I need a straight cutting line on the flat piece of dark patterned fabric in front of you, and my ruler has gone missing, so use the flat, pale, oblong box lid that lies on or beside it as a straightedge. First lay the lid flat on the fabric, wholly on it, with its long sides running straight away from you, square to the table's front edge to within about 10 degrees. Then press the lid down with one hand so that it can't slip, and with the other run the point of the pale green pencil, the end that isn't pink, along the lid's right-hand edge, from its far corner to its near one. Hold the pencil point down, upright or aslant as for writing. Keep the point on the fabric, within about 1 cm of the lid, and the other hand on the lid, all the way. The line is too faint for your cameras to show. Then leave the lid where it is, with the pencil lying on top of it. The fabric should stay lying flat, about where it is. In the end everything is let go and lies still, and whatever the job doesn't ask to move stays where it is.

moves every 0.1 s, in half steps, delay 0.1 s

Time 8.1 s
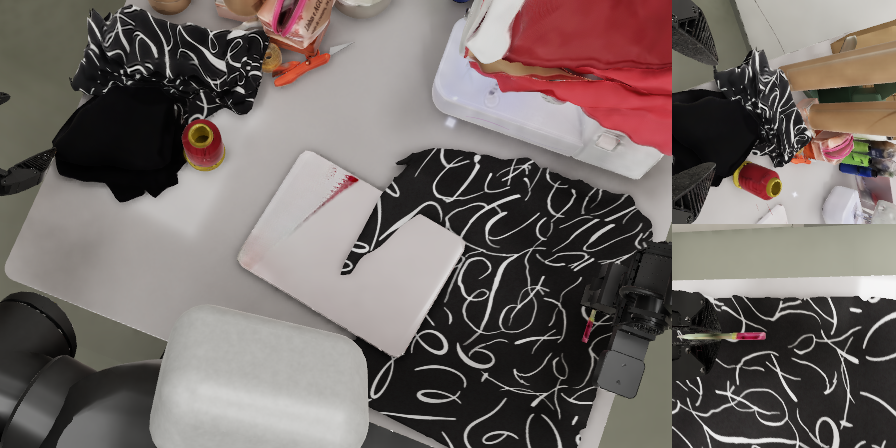C581 R595817270500600500407500536004e598721203 L406789331560560554566501425093e387769217

R510546498
R501532497
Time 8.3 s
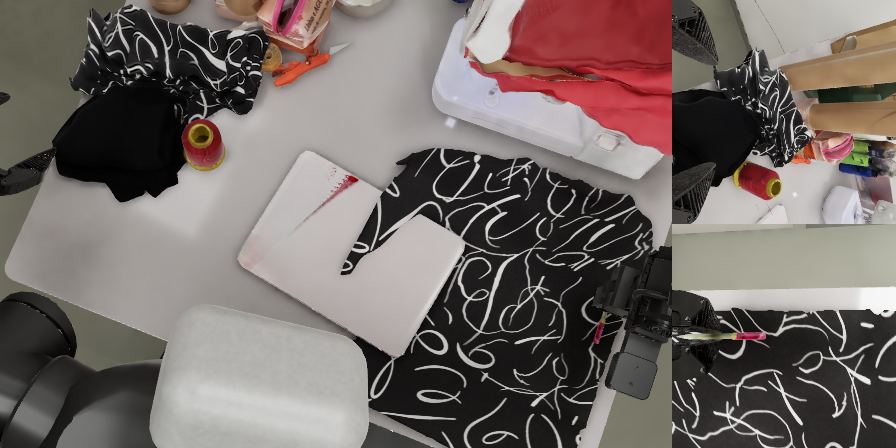C581 R598822269500600500407500536004e598723204 L406789331560560554566501425093e387769217

R497520504
R499516503
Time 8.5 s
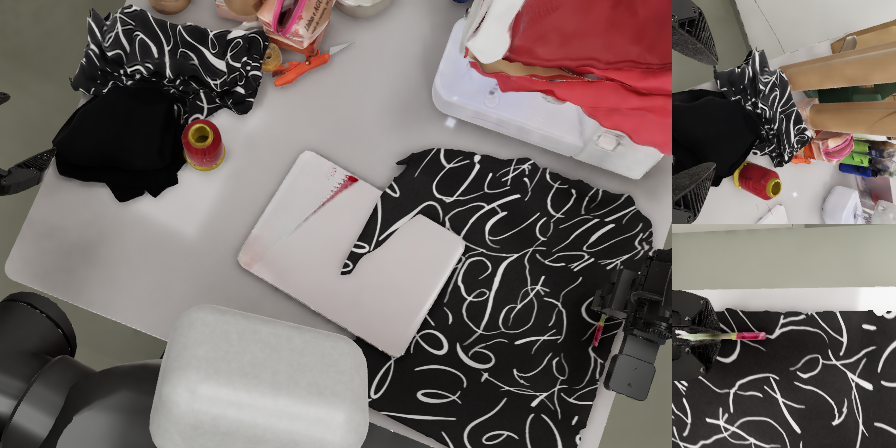C581 R598825269500600500407500536004e598724205 L406789331560560554566501425093e387769217

R499510503
R499506503
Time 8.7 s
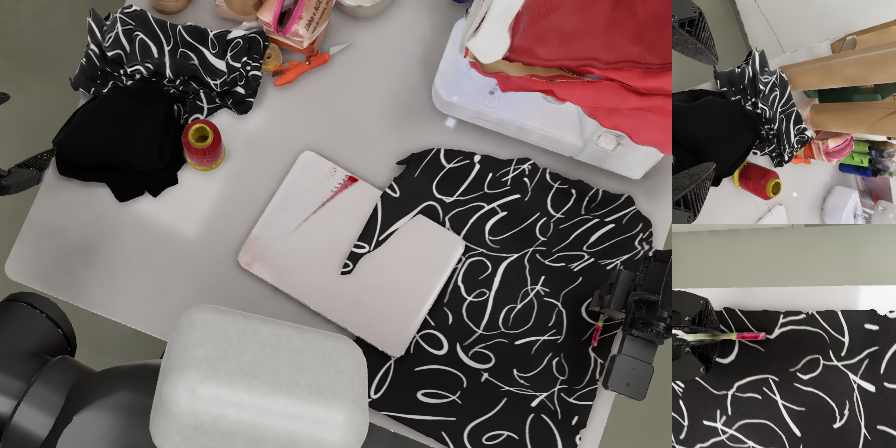C581 R599826269500600500407500536004e597724205 L406789331560560554566501425093e387769217

R499504503
hold
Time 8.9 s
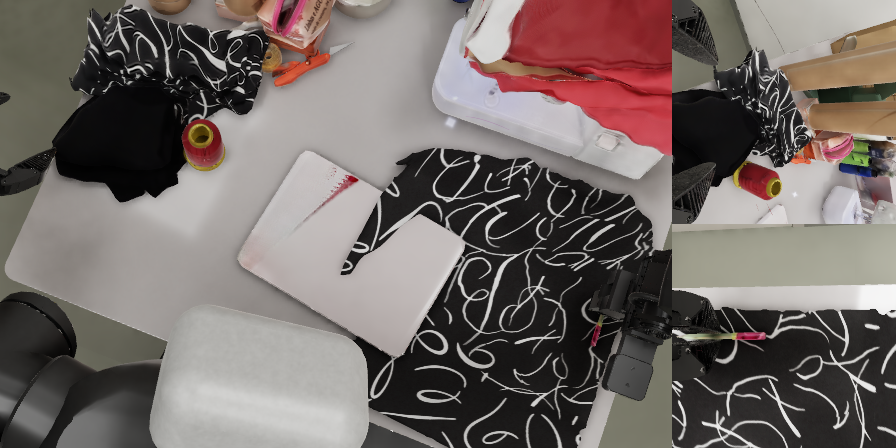C581 R599826269500600500407500536004e597724205 L406789331560560554566501425093e387769217

hold
hold
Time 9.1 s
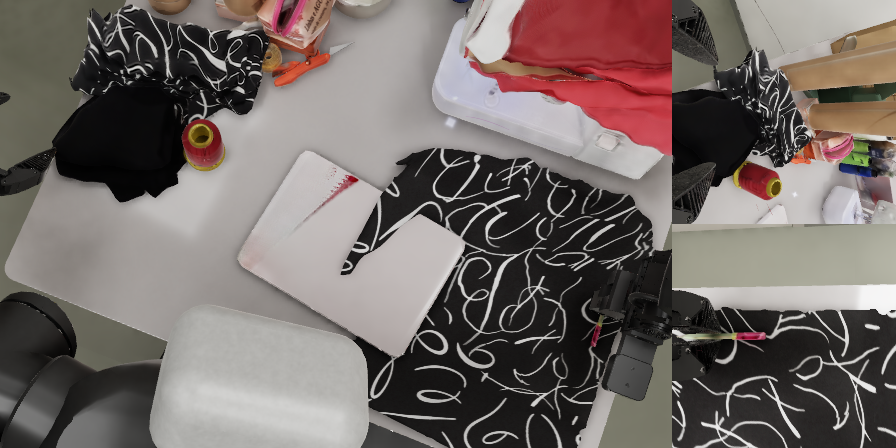C581 R599827269500600500407500536004e597725205 L406789331560560554566501425093e387769217

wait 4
R498500501500500500524
R498500501500500500524
R500500500500500500520
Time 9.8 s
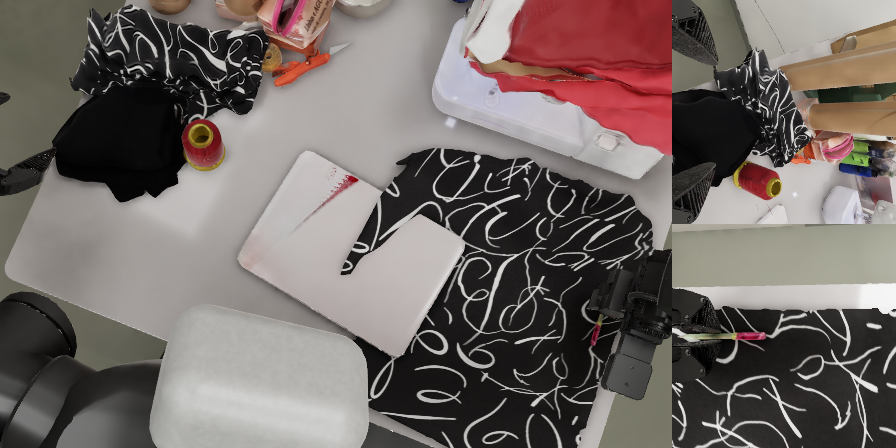C581 R598827269500600500407500536013e597725205 L406789331560560554566501425093e387769217

R500500500500500500508
hold
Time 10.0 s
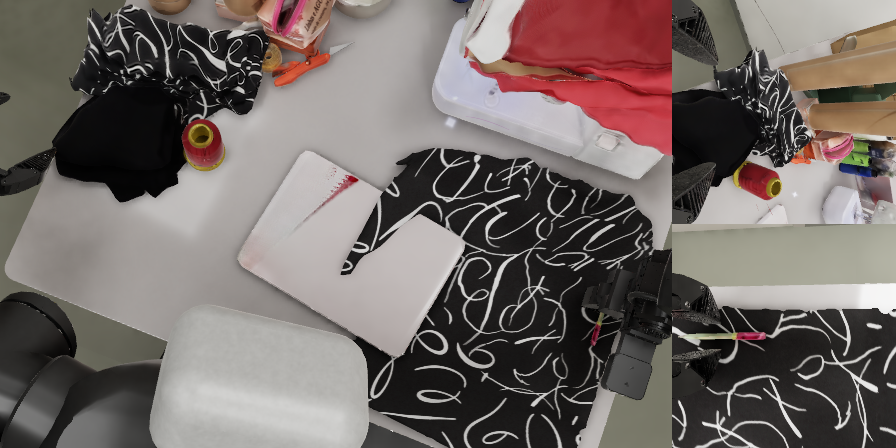C581 R598827269500600500407500536026e597725205 L406789331560560554566501425093e387769217

hold
hold
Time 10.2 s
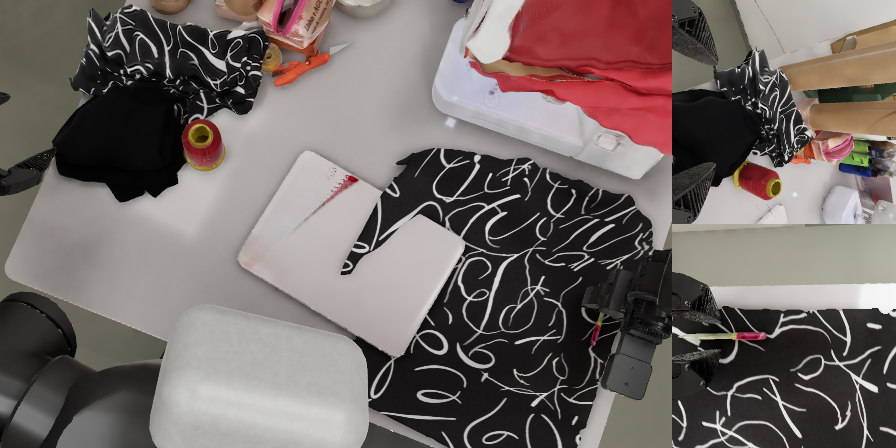C581 R598827269500600500407500536026e597725205 L406789331560560554566501425093e387769217

hold
R497482499500500500540 L516500501501502502500
R496466497500500500540 L532502503503506501500
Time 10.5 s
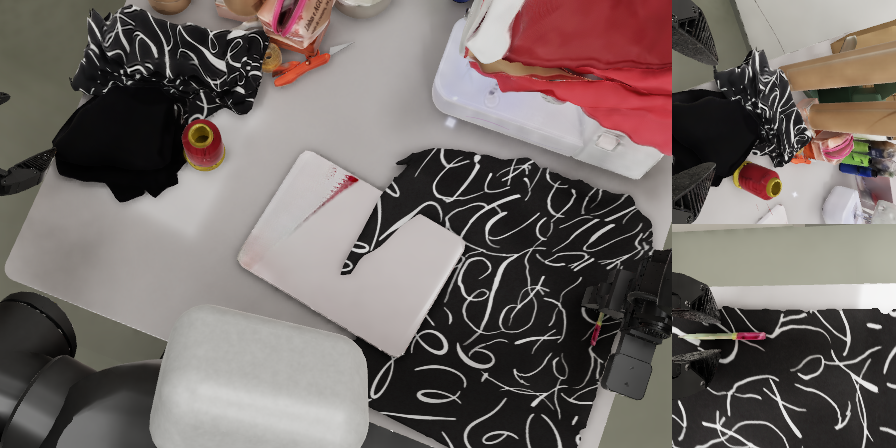C581 R598826269500600500407500536030e597724205 L406789331560560554566501425093e387769218

R467444509493518508540 L575504504506516504500
R436432519484536514538 L605506508510524506500e480490505
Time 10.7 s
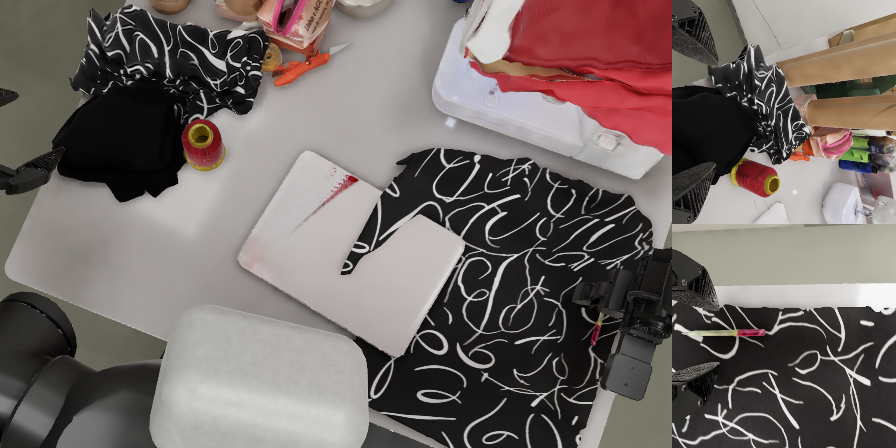C581 R596822269499600498408499538059e598723205 L410789331561560553564503423093e387769218

R419450529478548519526 L630506503511532506500e468484511
R415472527475552523516 L630512494512536507500
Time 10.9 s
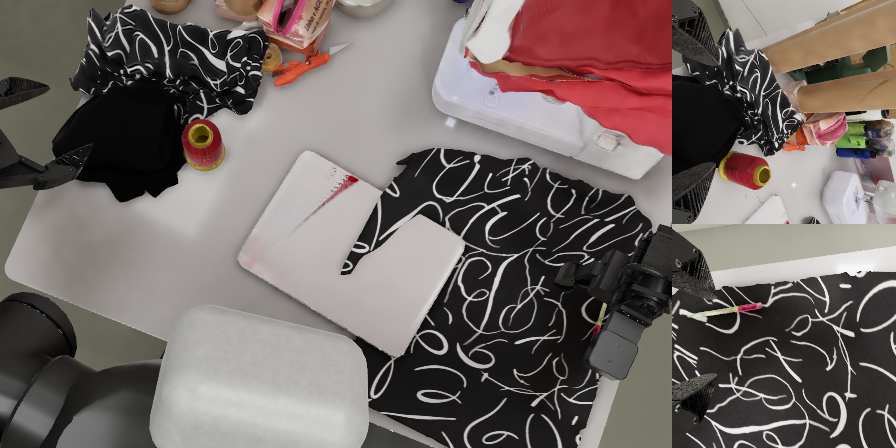C581 R586814272489599491418496556085e597723208 L424790333564559549555509417093e385768219

R417488526473552524506 L633514486515540508500
R421494524473552524500 L633516482515542508500
